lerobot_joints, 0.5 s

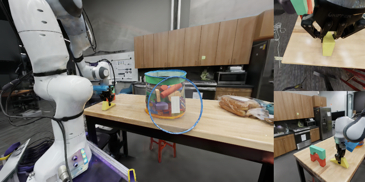R joints 12 -11 16 -155 4 146 11, 359 187 33, 0 1 -100, 23 -97 -1, 36. Camera -163 -468 308, 81 55 -21, 55 -83 -4
{"j1.pos": 11.9, "j2.pos": -10.9, "j3.pos": 16.2, "j4.pos": -155.2, "j5.pos": 4.3, "j6.pos": 146.3, "j7.pos": 10.9, "grip.pos": 41}

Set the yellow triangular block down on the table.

{"j1.pos": 10.6, "j2.pos": -10.4, "j3.pos": 17.4, "j4.pos": -155.4, "j5.pos": 4.2, "j6.pos": 147.1, "j7.pos": 10.9, "grip.pos": 0}
